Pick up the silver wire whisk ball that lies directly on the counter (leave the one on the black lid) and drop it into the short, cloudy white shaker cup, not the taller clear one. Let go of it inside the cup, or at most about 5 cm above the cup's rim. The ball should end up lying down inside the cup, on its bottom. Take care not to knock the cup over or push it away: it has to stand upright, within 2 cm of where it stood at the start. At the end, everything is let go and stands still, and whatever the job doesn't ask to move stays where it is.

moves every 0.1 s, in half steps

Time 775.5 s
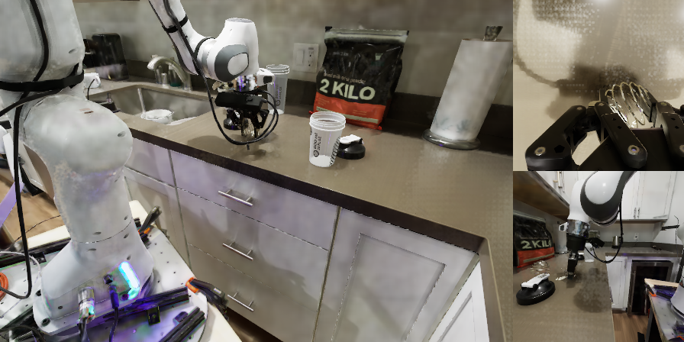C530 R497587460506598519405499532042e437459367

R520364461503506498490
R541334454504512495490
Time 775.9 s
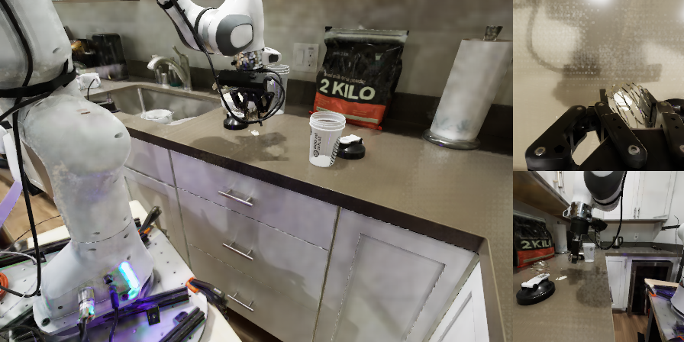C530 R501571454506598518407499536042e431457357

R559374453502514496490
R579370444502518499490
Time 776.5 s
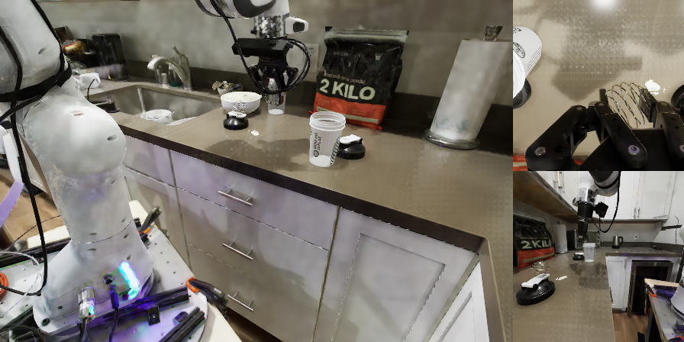C530 R517553440507599515413499549042e428456351

R558450469504506495490
R565456465505506497490
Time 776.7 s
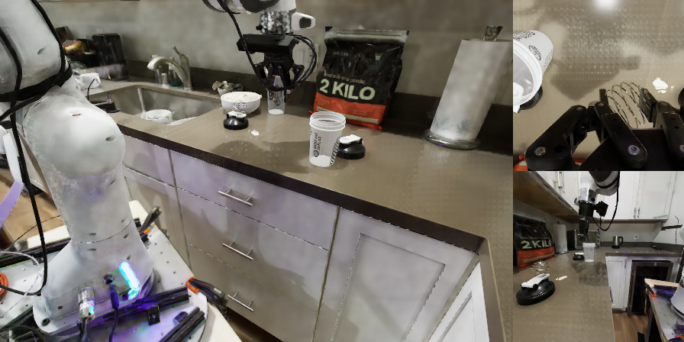C530 R520551437508599514414500551042e428456351

R577458457503508498490
R568462466503504498490
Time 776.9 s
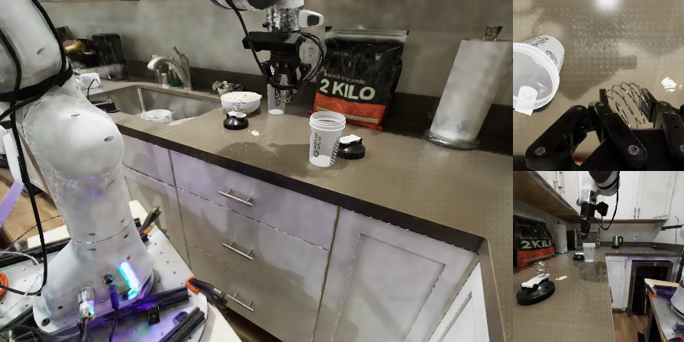C530 R524550433508599514416499554042e429456351

R573470466502502496490
R576478464
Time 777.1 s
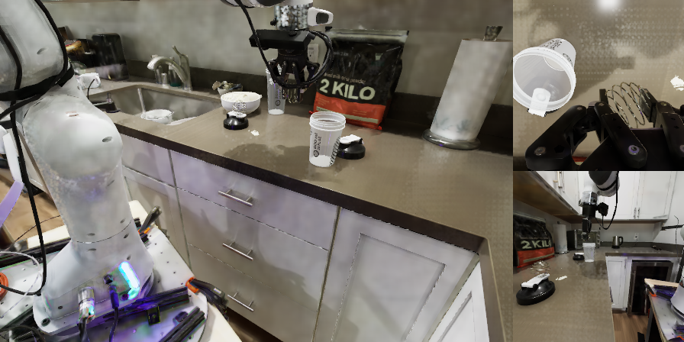C530 R528549430508599513417499556042e430456351

R584484457502500496490
R571484467
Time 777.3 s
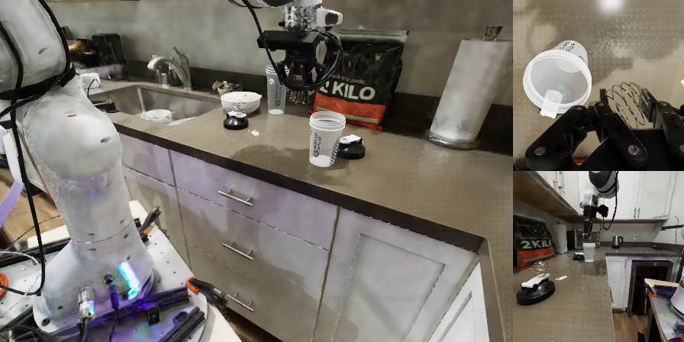C530 R533550426508599513418499557042e431457351

R569488468504496495490
R563490474504494495490
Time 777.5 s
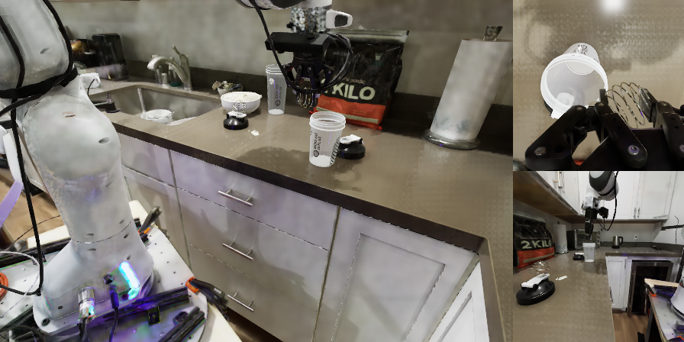C530 R537550422508599512418500557042e433457352

R561492477504494495490
R558492481506494494490
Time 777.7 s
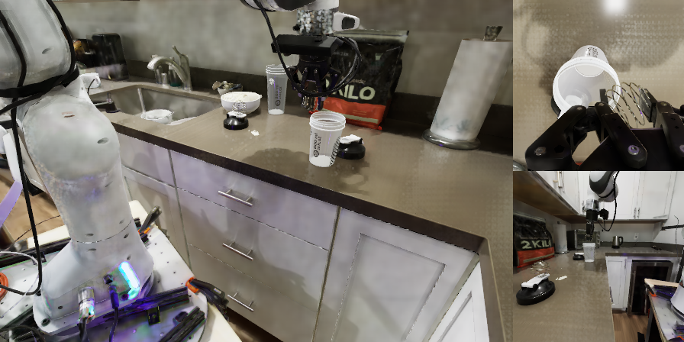C530 R540552419508599511418500557042e435457353

R550488490507494496490
R544486496509494495490
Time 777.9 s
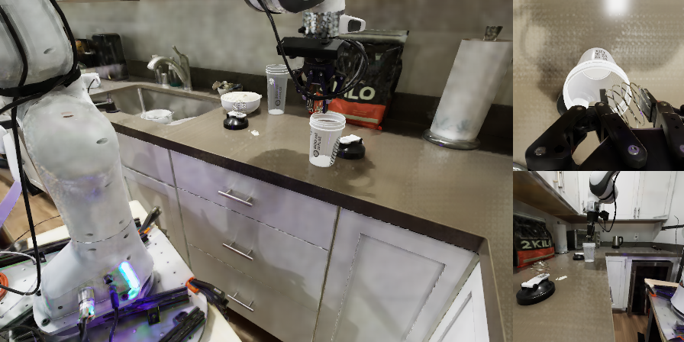C530 R542553417507599511418500557042e436457353

R539486501509494495490
R536486503509494495490
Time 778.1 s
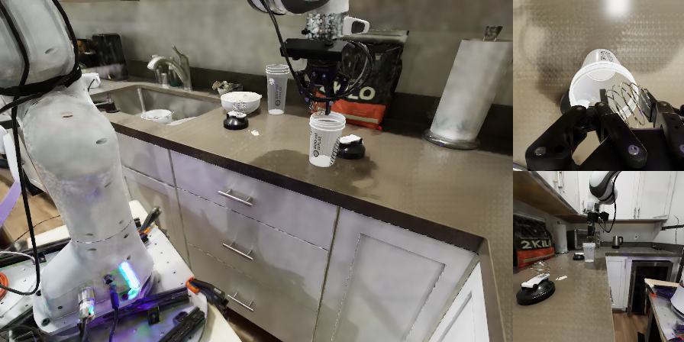C530 R544553416507599510418500557042e437457354

R535486505510496494490
R535484505510496494490
